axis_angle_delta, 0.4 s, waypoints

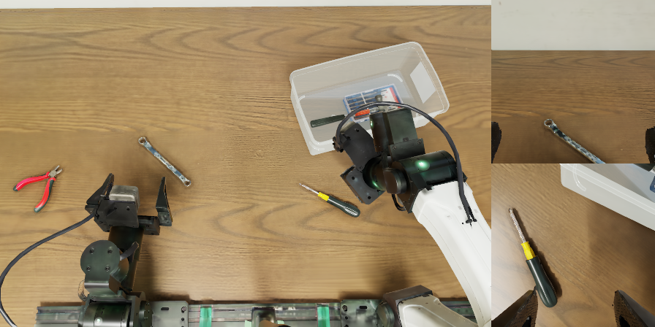R 270 -185 133, 32 10 -94, 62 -77 13, 51. L 244 237 162, 99 -7 -15, -7 -100 -1, 94. Camera 23 40 904, 33 -1 -95, -1 -100 0

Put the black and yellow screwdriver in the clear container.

right position: -3.3 1.6 -3.3; rotation: -0.13 -0.09 0.99 21.5; gripper: 5.2
left position: 0.0 0.0 0.0; rotation: -0.06 -1.00 -0.04 0.1
